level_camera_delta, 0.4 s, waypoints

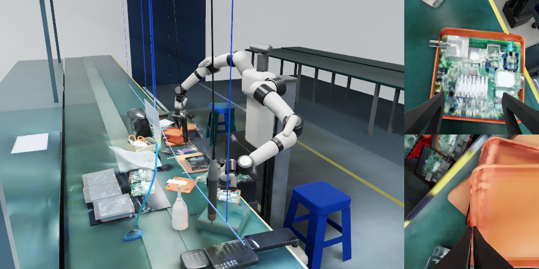R -153 767 2246, -2 100 1, -42 0 -91, 2. L 101 790 1431, 4 83 55, 100 0 -7, 59. Camera 848, 0 34 94, 100 0 0

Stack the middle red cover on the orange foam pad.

R501503499500500498498 L500500499500500500502
